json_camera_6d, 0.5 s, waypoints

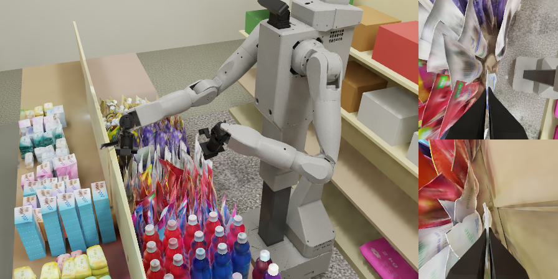R -373 127 1804, -5 99 14, -99 -3 -14, 5. L -16 84 1862, -33 56 76, 84 -19 51, 3. Base. Camera 1298, 0 -83 -56
{"right": {"position": [-0.373, 0.127, 1.804], "rotation": [0.134, 0.141, -0.981, -0.990, -0.032, -0.140], "gripper": 0.005}, "left": {"position": [-0.016, 0.084, 1.862], "rotation": [-0.429, -0.806, 0.408, 0.841, -0.192, 0.506], "gripper": 0.003}, "base": [0.000, 0.000, 0.000]}

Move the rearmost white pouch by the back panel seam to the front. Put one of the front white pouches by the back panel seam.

{"right": {"position": [-0.366, 0.108, 1.795], "rotation": [0.127, 0.148, -0.981, -0.991, -0.029, -0.133], "gripper": 0.000}, "left": {"position": [-0.002, 0.069, 1.857], "rotation": [-0.411, -0.806, 0.427, 0.869, -0.205, 0.450], "gripper": 0.000}, "base": [0.000, 0.000, -0.001]}
